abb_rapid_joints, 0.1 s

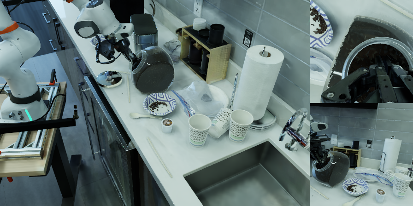R joints -32 -18 50 -155 34 168 -42, 493 98 135, 44 4 -89, -45 88 -18, 7. Camera 506 -1091 921, 5 76 -65, 100 -6 0
MoveAbsJ [-31.9,-17.5,50.1,-155.0,33.5,168.5,-41.5], vmax, fine, tool0;
g_MoveTo 7.0;

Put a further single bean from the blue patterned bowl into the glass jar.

MoveAbsJ [-31.9,-16.5,49.7,-153.4,33.6,166.8,-42.4], vmax, fine, tool0;
g_MoveTo 0.4;
